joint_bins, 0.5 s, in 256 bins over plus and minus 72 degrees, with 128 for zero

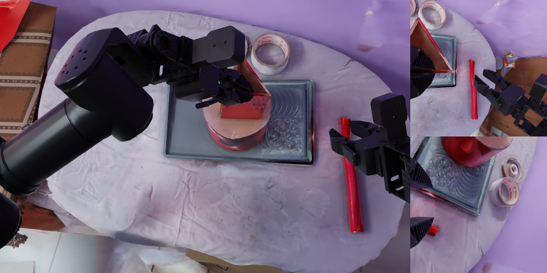R joints -9 -43 18 -108 -43 59 9, 466 -236 123, 49 37 -79, 48 -87 -11, 39. L joints -44 26 -46 -108 1 59 -65, 465 -22 281, 7 -66 -75, -100 -9 -1, 3. Camera 146 4 1182, 25 3 -97, 13 -99 0

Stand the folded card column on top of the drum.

119 160 116 147 126 158 83 140 128 128 128 128 128 128 128 0
